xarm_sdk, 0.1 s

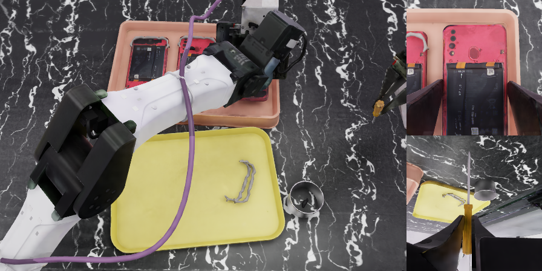R 322 -301 157, -14 19 -97, -82 -57 1, 10. L 482 -97 64, 82 -7 -57, -6 -100 3, 81. Camera -6 -7 710, 44 0 -90, 1 -100 0
right.set_servo_cartesian([322.5, -300.9, 157.1, 179.6, 13.8, -55.5])
right.set_gripper_position(98)
left.set_servo_cartesian([482.2, -97.3, 63.8, 176.7, -55.1, -0.8])
left.set_gripper_position(766)

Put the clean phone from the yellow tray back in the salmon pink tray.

right.set_servo_cartesian([322.2, -300.9, 157.2, 179.6, 13.8, -55.4])
right.set_gripper_position(0)
left.set_servo_cartesian([477.5, -92.5, 32.1, 180.8, -52.6, -4.5])
left.set_gripper_position(850)
